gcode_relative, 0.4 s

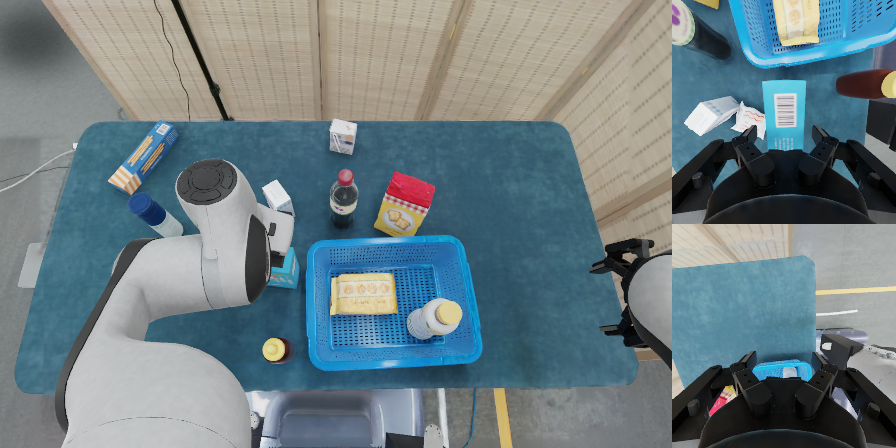R 385 -406 299, 0 0 -100, -100 -3 0, 84. L 425 181 157, 1 2 -100, -100 3 -1, 85. Camera 245 10 848, 36 2 -93, 11 -99 2

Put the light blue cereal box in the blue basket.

T1 G91 G1 X0.0 Y0.0 Z0.0 A0.0 B0.0 C0.0 S84.9
T2 G91 G1 X0.3 Y0.4 Z-22.3 A0.1 B-0.1 C0.0 S45.0
